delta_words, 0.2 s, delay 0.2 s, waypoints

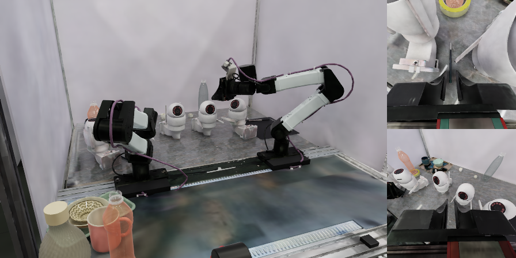R 102 339 1276, -74 16 65, 66 -1 75, 16. L -275 547 1107, -64 57 51, 63 0 78, 24. Camera 584, 0 37 93, 100 0 0

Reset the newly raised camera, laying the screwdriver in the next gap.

R up 1 tipaway 0 close 1 L down 10 cw 1 tipright 1 open 1
